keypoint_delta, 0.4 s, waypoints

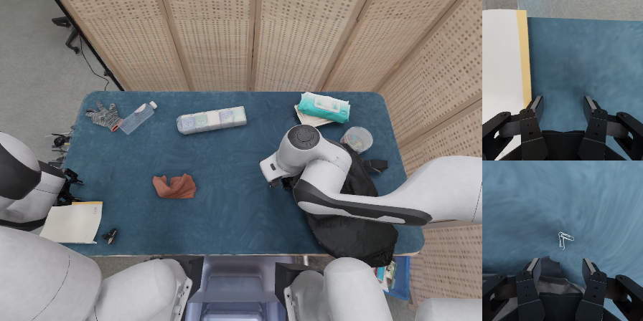R 148 771 232, 1 100 0, -40 0 92, 52. L -632 831 197, 0 100 6, -2 -6 100, 50. Camera 851, 0 93 36, 100 0 0

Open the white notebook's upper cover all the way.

R500500500502500496498500504 L498500498498499506498501497
